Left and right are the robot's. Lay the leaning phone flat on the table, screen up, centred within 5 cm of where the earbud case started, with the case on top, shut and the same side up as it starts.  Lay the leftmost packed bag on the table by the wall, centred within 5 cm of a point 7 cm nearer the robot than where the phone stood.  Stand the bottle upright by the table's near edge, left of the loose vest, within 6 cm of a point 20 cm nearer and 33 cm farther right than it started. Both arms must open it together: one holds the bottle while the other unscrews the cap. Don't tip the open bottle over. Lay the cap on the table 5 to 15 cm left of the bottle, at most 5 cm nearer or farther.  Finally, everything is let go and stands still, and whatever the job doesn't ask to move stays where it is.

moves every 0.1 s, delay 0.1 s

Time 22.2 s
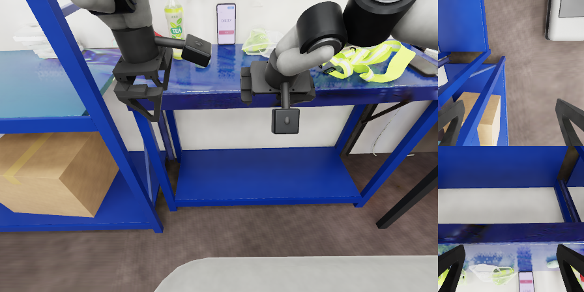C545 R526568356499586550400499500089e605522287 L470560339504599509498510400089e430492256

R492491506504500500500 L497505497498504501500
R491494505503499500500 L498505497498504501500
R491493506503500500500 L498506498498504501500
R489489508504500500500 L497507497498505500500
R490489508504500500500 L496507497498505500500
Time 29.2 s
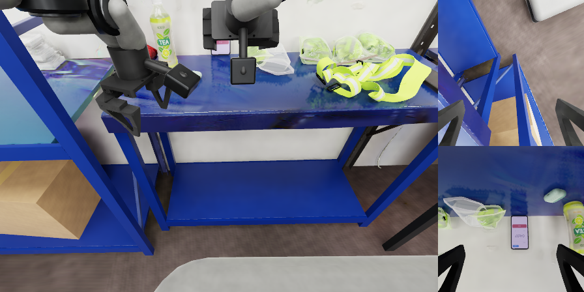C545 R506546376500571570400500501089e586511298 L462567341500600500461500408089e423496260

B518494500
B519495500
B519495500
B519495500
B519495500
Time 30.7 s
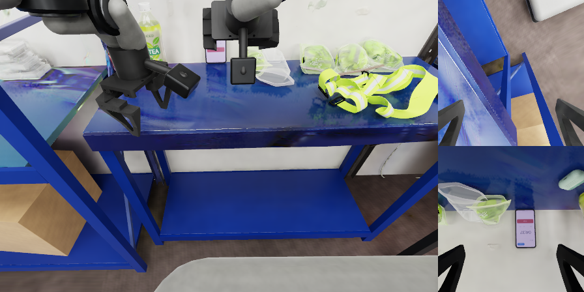C545 R510546369500571570400500501089e590511291 L466567333500600500461500408089e427495253

B519494500
B519494500
B519495500
B519495501
B519495501
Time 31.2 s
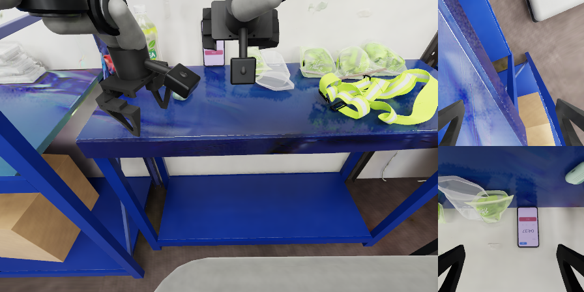C544 R508544372500571570400500501089e588509295 L464565336500600500462500408089e425494256

B519495500
B519494500
B518494500
B518494500
B518495500
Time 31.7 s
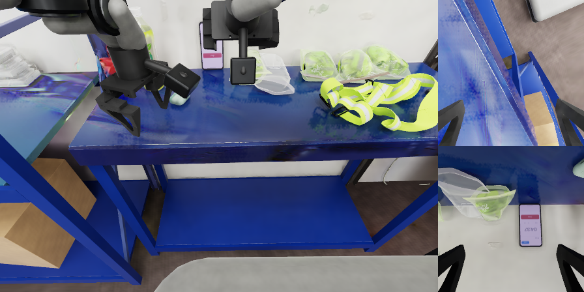C546 R507549369499571570400500499089e588514292 L464570332500600500463500407089e426498252

B519495500
B519495500
B519495500
B519494500
B519494500
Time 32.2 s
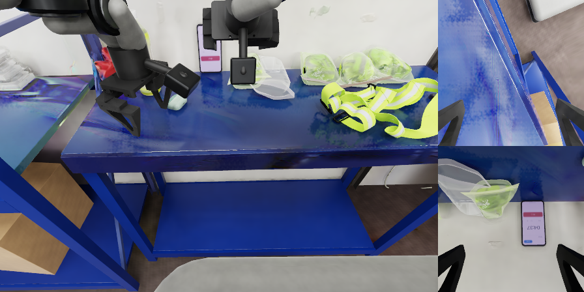C545 R508542372500571570400500501089e588507295 L464563337500600500462500408089e425491256

B519494500
B519495500
B519495500
B518495500
B518495500
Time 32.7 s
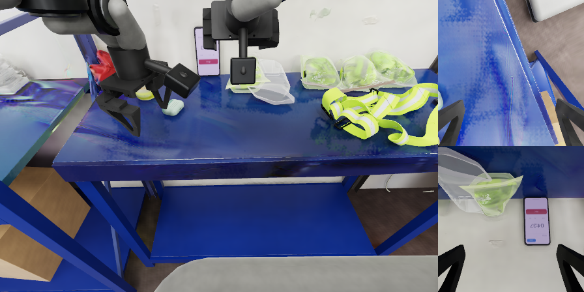C545 R509546367500571570400500500089e589512290 L465568332500600500462500408089e427496251

B518495500
B519495501
B519494500
B519494500
B519494500
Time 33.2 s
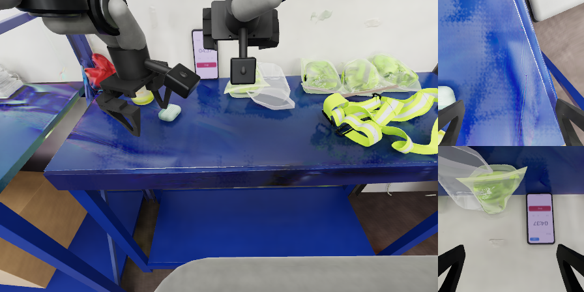C545 R508545372499571570400500499089e589510296 L465566336500600500463500407089e427494255

B519495500
B519495500
B519495500
B519495500
B519494501
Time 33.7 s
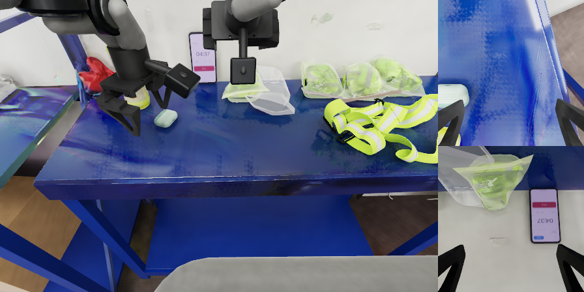C545 R511544370500571570400500500089e592509293 L467565334500600500462500407089e429494253

B518494500
B518494500
B518495500
B519495500
B519495500
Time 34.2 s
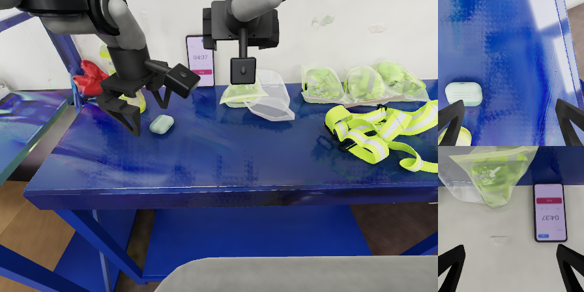C545 R510543373500571570400500500089e591508296 L467564337500600500462500407089e429492256

B519495501
B519494501
B519494500
B519494500
B519495500
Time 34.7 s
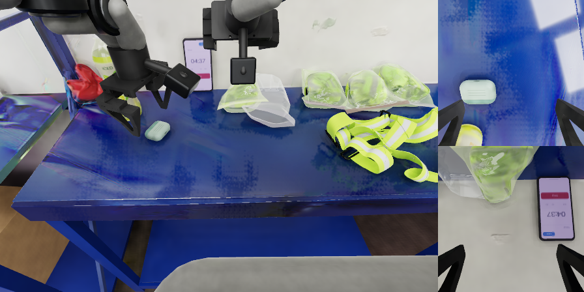C546 R507543371500571570400500500089e588508293 L463564335500600500462500408089e425492254

B519495500
B519495500
B514496500
B509497500
hold
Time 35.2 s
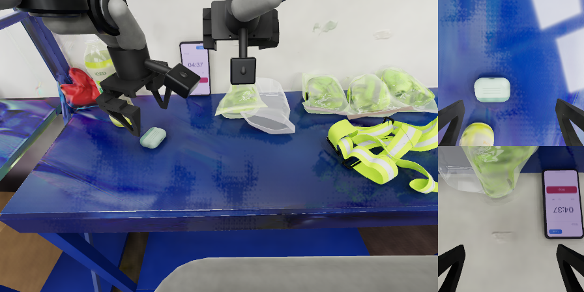C545 R508549375499571570400500499089e589514298 L465570339500600500463500407089e427499258

hold
hold
hold
R496503503500498500500 L497504503
R493505507500497500500 L495508507
R491507509500496500500 L493511509
